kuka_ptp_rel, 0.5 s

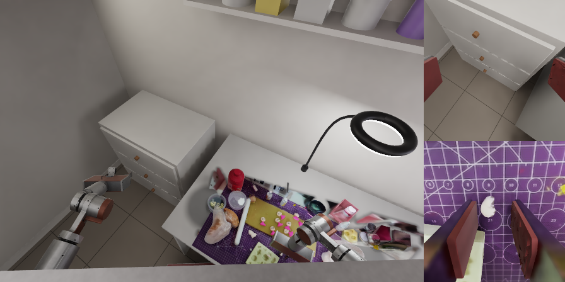R joints 104 -69 -130 -69 27 70 60, 245 -323 20, -1 -1 -100, -54 -84 1, 25. L joints -81 -89 104 -100 15 46 -18, 549 416 236, 72 0 -69, -1 -100 -1, 84. Torso joints 336. Base. Camera 63 -2 1053, 64 -1 -77, -2 -100 -1

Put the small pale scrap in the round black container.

R: PTP_REL {A1 0.49, A2 -0.33, A3 0.00, A4 0.97, A5 0.00, A6 -0.28, A7 0.00}
R: GRIP(23.7)
